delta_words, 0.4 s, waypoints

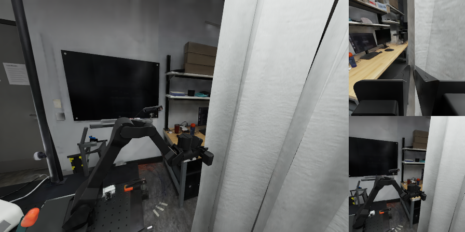R 206 342 564, 83 9 56, 56 1 -83, 3. Camera 504, 2 27 96, 100 -7 0

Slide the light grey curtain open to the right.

R right 10 up 2 near 26 cw 1 close 3
